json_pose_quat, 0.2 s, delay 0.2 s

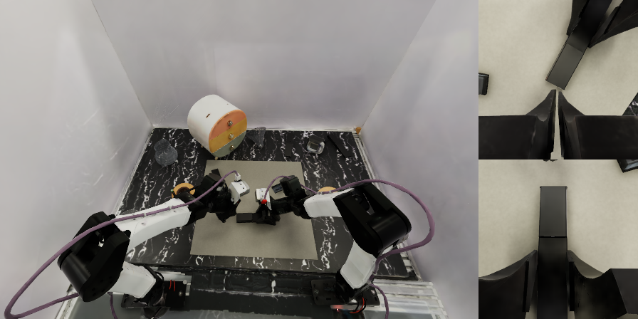R 258 -45 24, -1 88 -47, 100 2 0, 34. L 255 46 77, 29 -64 -71, -86 -50 9, 0. Camera -81 8 817, 62 2 -78, -1 -100 -3
{"right": {"position": [0.258, -0.045, 0.024], "rotation": [0.366, -0.601, -0.612, -0.361], "gripper": 0.034}, "left": {"position": [0.255, 0.046, 0.077], "rotation": [0.225, 0.810, -0.447, 0.304], "gripper": 0.000}}

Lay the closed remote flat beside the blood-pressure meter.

{"right": {"position": [0.259, -0.045, 0.024], "gripper": 0.018}, "left": {"position": [0.264, 0.040, 0.072], "rotation": [0.190, 0.915, -0.285, 0.214]}}
